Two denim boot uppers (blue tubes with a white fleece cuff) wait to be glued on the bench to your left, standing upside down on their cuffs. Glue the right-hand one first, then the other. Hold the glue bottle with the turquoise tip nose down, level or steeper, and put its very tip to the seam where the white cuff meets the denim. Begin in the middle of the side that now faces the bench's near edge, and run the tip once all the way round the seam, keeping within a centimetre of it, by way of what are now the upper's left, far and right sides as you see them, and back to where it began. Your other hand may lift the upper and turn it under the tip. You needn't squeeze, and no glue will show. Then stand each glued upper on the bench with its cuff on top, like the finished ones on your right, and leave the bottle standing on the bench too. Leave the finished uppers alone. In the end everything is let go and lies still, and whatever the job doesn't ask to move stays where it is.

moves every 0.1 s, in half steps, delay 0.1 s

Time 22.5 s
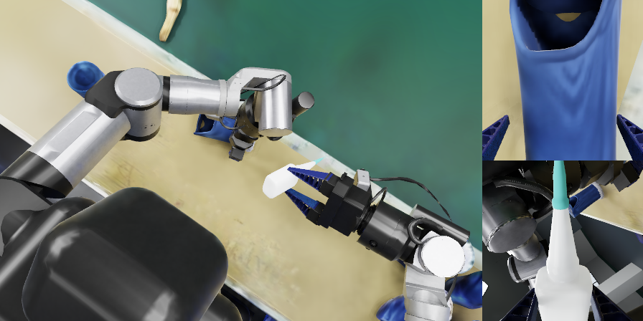C576 R520690291420518556482583447048e564677191 L497753330465593510531501595103e455667316

L498496510
L499498504
L499498504
L500498504
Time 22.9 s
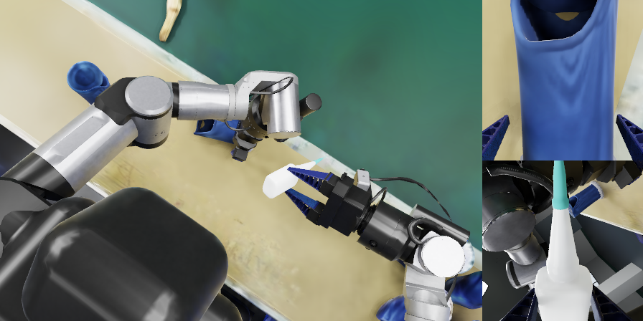C576 R520690291420518556482583447048e564677191 L496753331464593510529501596103e459667314

L500498504
L500498504
L499498502
hold
hold
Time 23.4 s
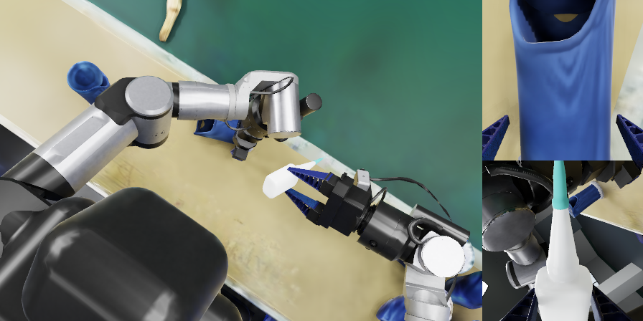C576 R520690291420518556482583447048e564677191 L496753331464593511529500596103e459667314

hold
L500500500500500500460
L500500500500500500460
L500500500500500500460
L500500500500500500460
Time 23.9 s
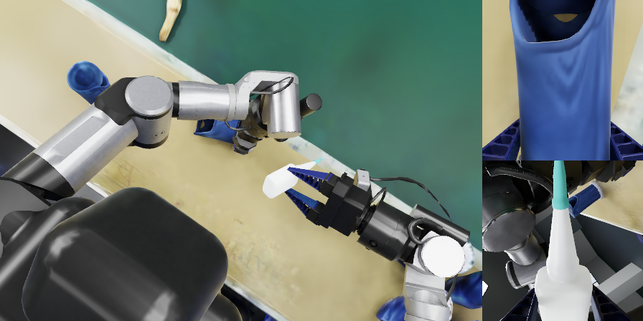C576 R520690291420518556482583447048e564677191 L496753331464593511529500596059e459667314

L500498500500500500460
L500498500500500500460e500490504
L500496500499500497460
L501494503501502498460
